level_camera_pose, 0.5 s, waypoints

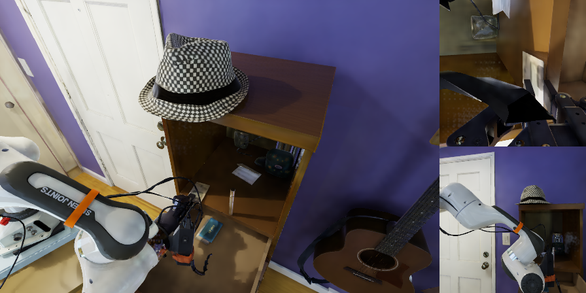R -90 569 412, 41 24 88, -11 97 -21, 17. Camera 202, 1 64 77, 100 -1 0
R477642353541524588489597479017

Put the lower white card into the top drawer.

R478639353544526586488597477000
